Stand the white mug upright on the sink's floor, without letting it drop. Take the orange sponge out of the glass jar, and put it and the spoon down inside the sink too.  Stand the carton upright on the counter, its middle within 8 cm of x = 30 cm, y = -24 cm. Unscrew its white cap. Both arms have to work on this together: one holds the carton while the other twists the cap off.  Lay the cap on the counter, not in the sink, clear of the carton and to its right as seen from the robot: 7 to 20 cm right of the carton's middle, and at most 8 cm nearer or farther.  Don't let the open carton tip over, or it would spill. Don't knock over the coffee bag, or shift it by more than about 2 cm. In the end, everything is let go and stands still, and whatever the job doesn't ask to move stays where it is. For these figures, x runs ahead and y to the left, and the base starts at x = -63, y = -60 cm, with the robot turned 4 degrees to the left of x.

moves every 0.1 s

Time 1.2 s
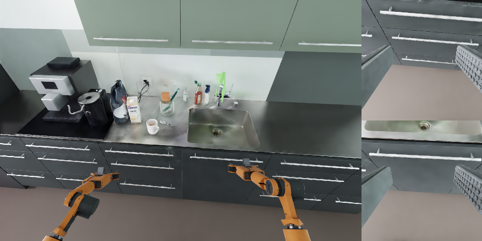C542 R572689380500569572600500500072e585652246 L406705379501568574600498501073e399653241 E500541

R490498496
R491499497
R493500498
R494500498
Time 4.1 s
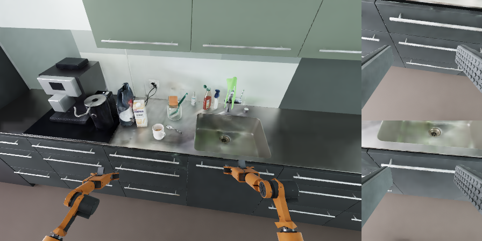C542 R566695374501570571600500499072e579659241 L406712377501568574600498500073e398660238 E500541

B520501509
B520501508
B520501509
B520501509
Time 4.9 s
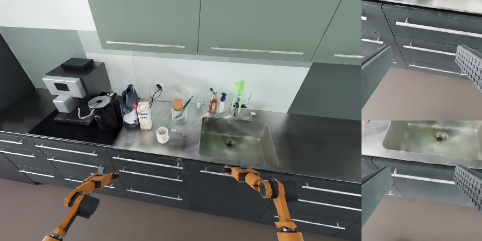C542 R568690371501570571600500498072e581654238 L408707375502568574600498500073e400655236 E500541

B520501509
B520501509
B520501509
B520501509
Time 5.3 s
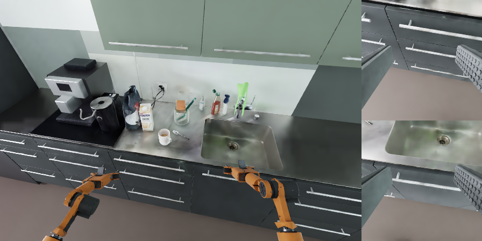C541 R563690376501570571600500499072e576654243 L403707379501568574600498501073e395655241 E500541

B520501509
B520501509
B520501508
B519501508
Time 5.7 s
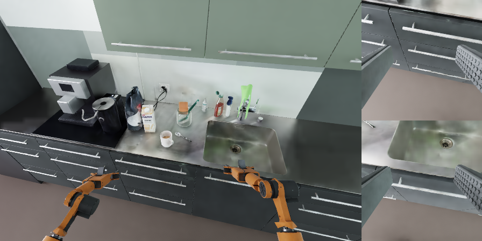C541 R566687380500570571600500499072e580650248 L406704383501568574600498501073e399651244 E500541

B519501509
B519501509
B520501509
B520502509
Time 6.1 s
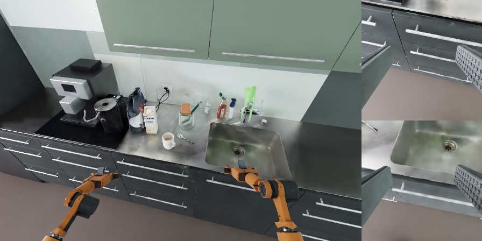C541 R563685376500570571600500499072e577649243 L403703378501568574600498501073e396650239 E500541

B520502509
B520502509
B520501509
B520501509
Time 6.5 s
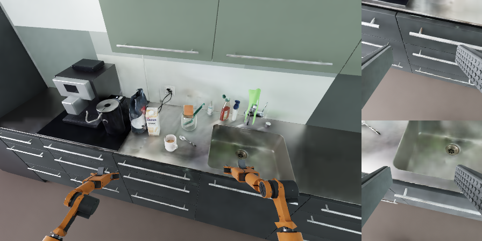C542 R564687375501570571600500498072e577651242 L403704378502568574600498500073e395652240 E500541

B520501509
B520501509
B520501509
B520501509
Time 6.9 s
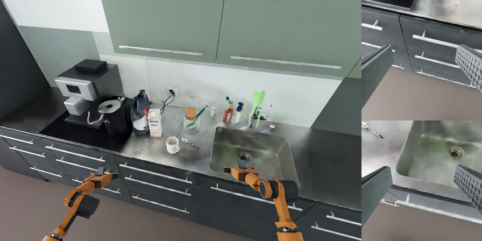C541 R568687377500570571600500500072e582650244 L407704379501568574600498501073e401651240 E500541

B519501508
B519501508
B519501509
B520501509
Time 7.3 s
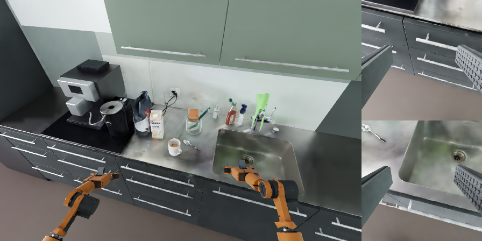C542 R567691373501570571600500499072e580655240 L406709376501568574600498501073e399656237 E500541

B520501509
B520501509
B520501509
B520501509
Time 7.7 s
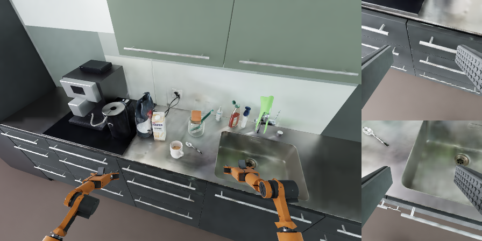C541 R567690377501570571600500499072e581654245 L407707380501568574600498501073e400655241 E500541

B520501509
B520501509
B520501509
B520501508
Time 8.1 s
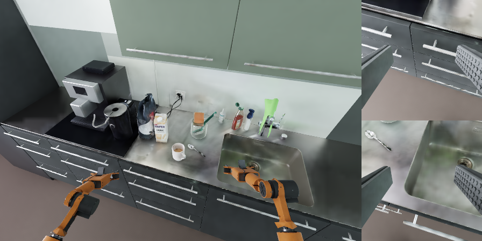C541 R564688376501570571600500499072e577652243 L404706380501568574600498500073e396653241 E500541

B520501509
B520502509
B520502509
B520502509
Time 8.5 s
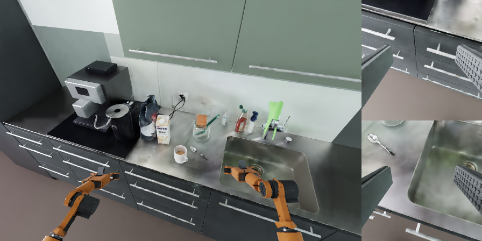C541 R568687378501570571600500498072e581651245 L407704382502568574600498500073e400652243 E500541

B520501509
B520501509
B520501509
B520501509
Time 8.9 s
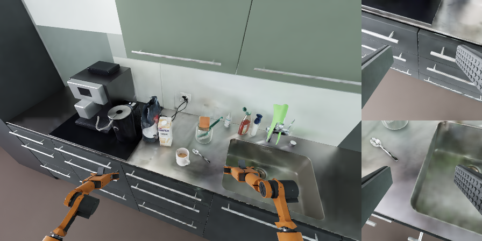C541 R565682376500570571600500500072e581645243 L405699376500568574600498502073e400646237 E500541

B520501508
B519501509
B519501509
B519501509
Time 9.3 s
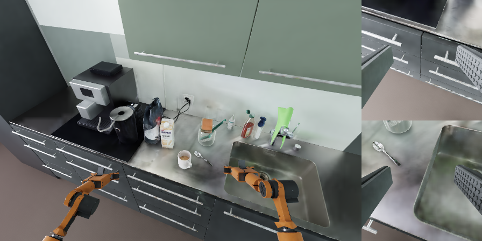C542 R569688377500570571600500499072e583652245 L409705379501568574600498501073e402653241 E500541

B520501509
B520501509
B520501509
B520501508
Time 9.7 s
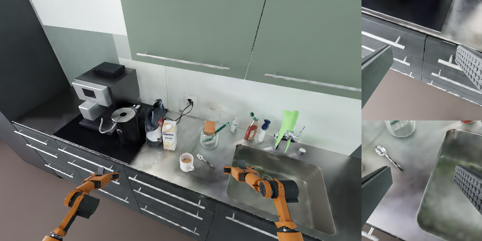C541 R566687376501570571600500499072e579651243 L406704379502568574600498500073e398652241 E500541

B520501508
B520501509
B520501509
B520501509
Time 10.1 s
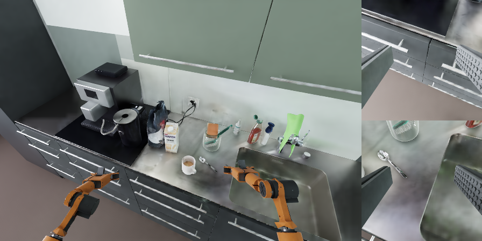C541 R569688379501570571600500499072e583651246 L409705382501568574600498501073e402653243 E500541

B520501509
B520501509
B520501509
B520501509
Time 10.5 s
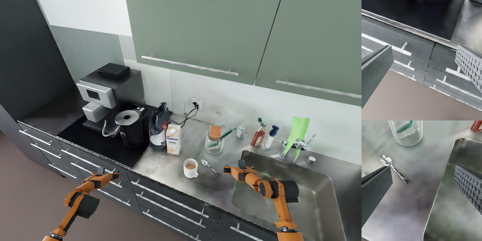C541 R567689376501570571600500499072e581652244 L407706380501568574600498501073e400653241 E500541

B520501509
B520501509
B520501509
B520501509
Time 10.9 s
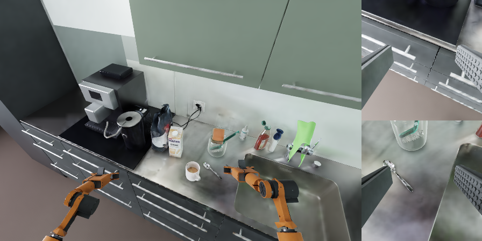C542 R566690375501570571600500499072e580653242 L406707378501568574600498500073e399654240 E500541

B520501509
B520501508
B520501509
B520501509
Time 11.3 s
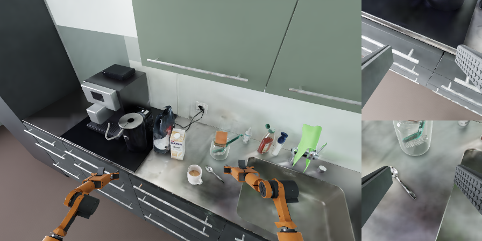C542 R567690374501570571600500498072e580654242 L407708379502568574600498500073e399655240 E500541

B520501509
B520501509
B520501508
B520501508
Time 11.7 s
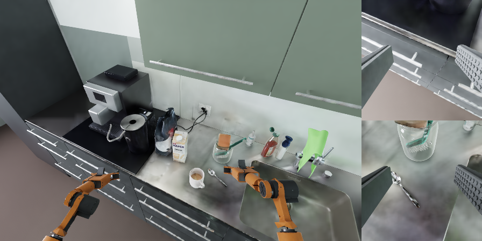C541 R564684377501570571600500499072e578647245 L404701381501568574600498500073e396648242 E500541

B520501509
B520501509
B520501509
B520501509
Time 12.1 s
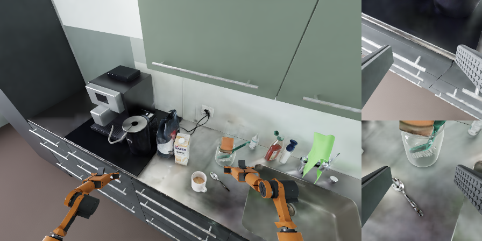C541 R568686376501570571600500498072e580650243 L408704380502568574600498500073e399651241 E500541

B520501509
B520501509
B515501506
B510500504
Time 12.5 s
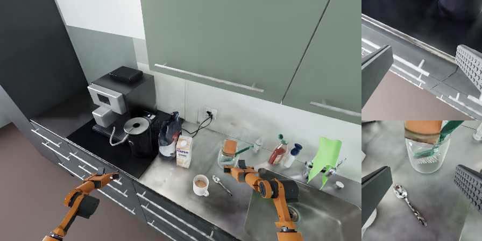C541 R565687376500570571600500499072e579651243 L405705378501568574600498501073e398652240 E500541

B505500502
hold
hold
hold
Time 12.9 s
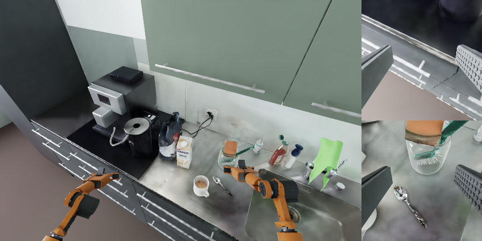C541 R565687376500570571600500499072e578651244 L405705378501568574600498501073e398652240 E500541

R487498493493499499467
R474495486487499499467
R477494490490500500475
R478495490490500500494
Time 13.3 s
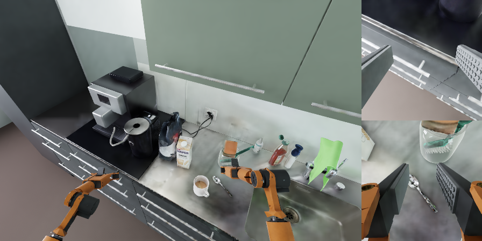C541 R556687371500580560600499500035e571649251 L405705378501568574600498501073e398652240 E500541

R472496486487499500500e485491528
R478496490491499500500e495494523
R479499491490500500500
R471502487486500500500
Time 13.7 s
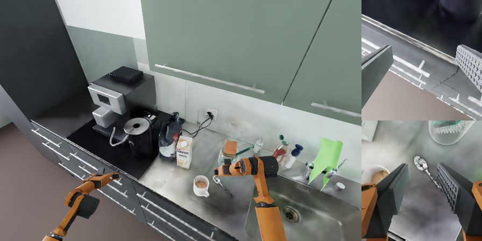C541 R547688365501590545600499500036e567646260 L405705378501568574600498501073e398652240 E500541

R477500491490499500500
R480504494492499500500e500493522
R480512491489500500500e503492524
R482511493490499500500
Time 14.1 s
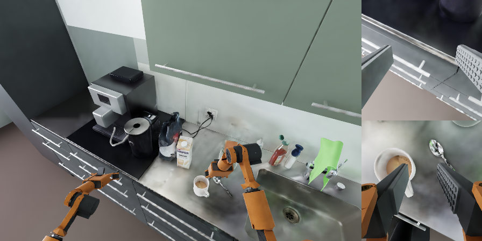C541 R538690361500595532600500501036e564642269 L405705378501568574600498501073e398652240 E500541

R489504498495500500500
R493506499496500500500
R494510499496500500500e508497513
R495510499496500500500e511498513
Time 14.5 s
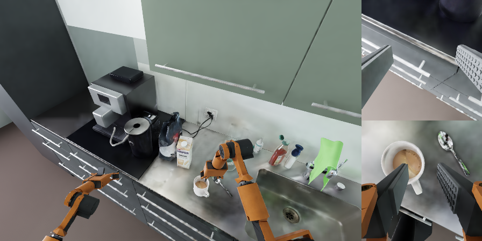C541 R533693361499597525600501501036e563640273 L405705378501568574600498501073e398652240 E500541

R497509500497499500500
R497507500497500500500
R497505499
R497504500498500500500e507499508
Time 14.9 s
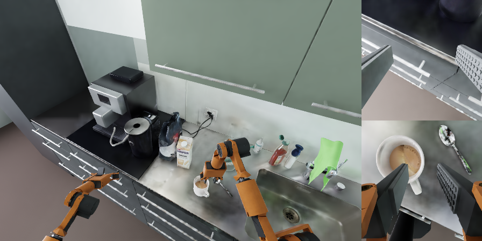C541 R533697360500598521600499501036e564639276 L405705378501568574600498501073e398652240 E500541

R498505500e509499509
R498503500499499500500
R498504500498500500500
R498503500
